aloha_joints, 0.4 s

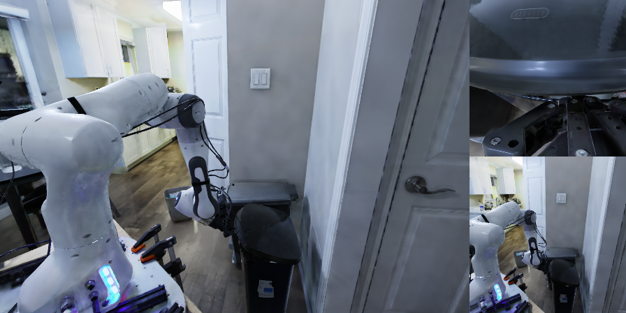R joints 20 72 -1 -98 -122 139 4, 579 92 -205, 65 -39 -65, -63 -76 -17, 0. Camera -63 -499 492, 69 64 -34, 68 -73 -1
[0.357, 1.257, -0.017, -1.704, -2.133, 2.422, 0.077, 0.00]

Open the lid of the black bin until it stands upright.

[0.295, 0.932, -0.090, -1.924, -2.147, 2.570, -0.011, 0.00]
